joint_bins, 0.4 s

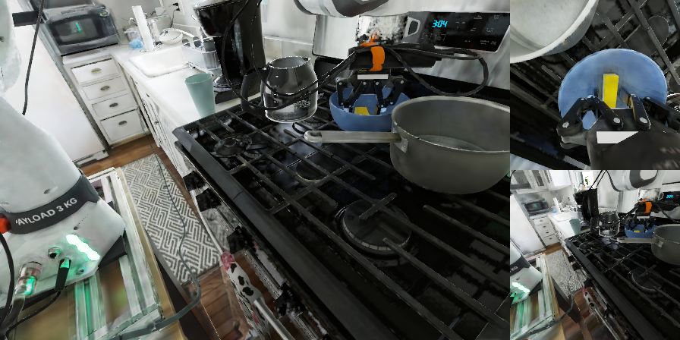R joints -10 32 -2 -103 3 134 -58, 636 -127 55, -3 2 -100, -72 69 3, 57. Camera 152 -463 356, 36 70 -61, 83 -54 -13

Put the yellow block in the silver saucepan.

127 128 128 128 127 128 128 165
